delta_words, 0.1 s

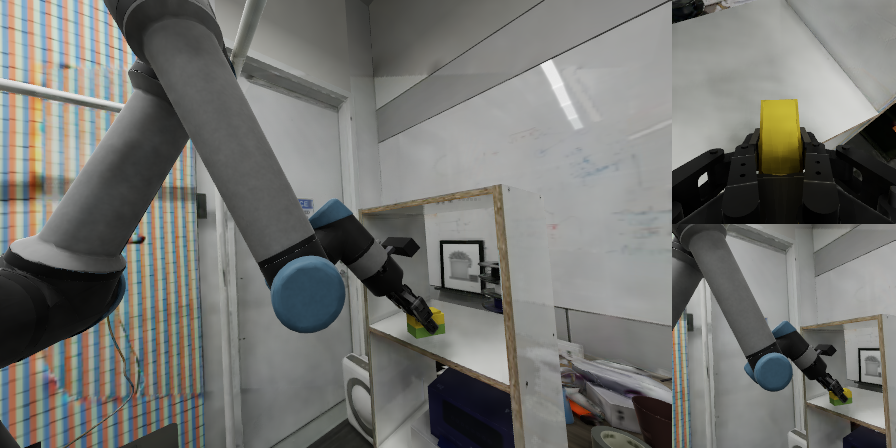R 163 187 439, 62 77 15, 23 1 -97, 30. Camera 244, 0 -4 100, 100 6 0

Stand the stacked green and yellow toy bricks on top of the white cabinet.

R left 10 up 12 near 8 tipaway 0 close 29
